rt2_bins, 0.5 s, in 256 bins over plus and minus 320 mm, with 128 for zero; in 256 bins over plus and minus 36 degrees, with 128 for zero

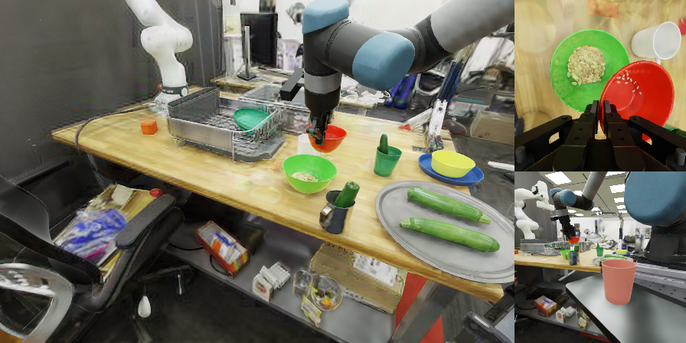R 624 103 184, 19 -30 -93, 49 -80 36, 6. Camera 181 519 454, 74 -39 -54, -46 -89 2

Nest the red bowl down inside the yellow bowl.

0 109 80 142 131 128 79 255
